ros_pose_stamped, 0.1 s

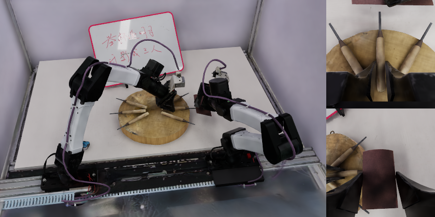R 254 -242 100, 88 7 -47, -10 -94 -31, 66. L 277 -117 64, -6 -77 -64, -100 6 2, 15. Camera -739 62 1041, 72 -10 -69, -13 -99 0
right_pose: {position: {x: 0.2536, y: -0.2421, z: 0.0995}, orientation: {x: -0.848, y: 0.123, z: -0.504, w: 0.112}}
right_gripper: {position: 0.0661}
left_pose: {position: {x: 0.2766, y: -0.1166, z: 0.0643}, orientation: {x: 0.625, y: -0.655, z: 0.285, w: 0.315}}
left_gripper: {position: 0.0153}

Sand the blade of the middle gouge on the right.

right_pose: {position: {x: 0.2600, y: -0.2385, z: 0.1159}, orientation: {x: -0.835, y: 0.097, z: -0.524, w: 0.134}}
right_gripper: {position: 0.0464}
left_pose: {position: {x: 0.2649, y: -0.1033, z: 0.0402}, orientation: {x: 0.644, y: -0.657, z: 0.244, w: 0.307}}
left_gripper: {position: 0.0284}
